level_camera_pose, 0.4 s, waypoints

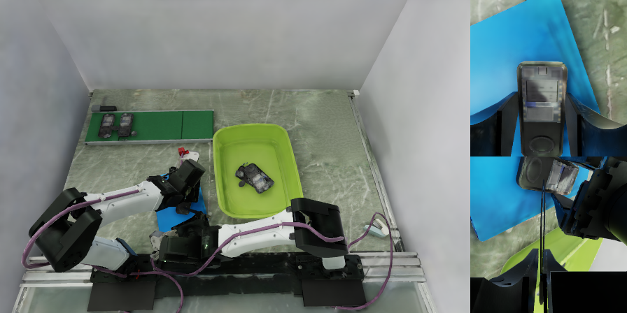R -91 849 317, -34 62 71, -20 -78 59, 5. L -141 902 427, 3 78 63, 99 5 -11, 46. Camera 942, 2 85 53, 100 -2 0
R477712329466562571480422559005 L465726357503578563599505489046

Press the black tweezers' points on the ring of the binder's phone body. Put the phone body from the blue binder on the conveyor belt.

R477717331465562570480422559000 L465725357503578563599505489030
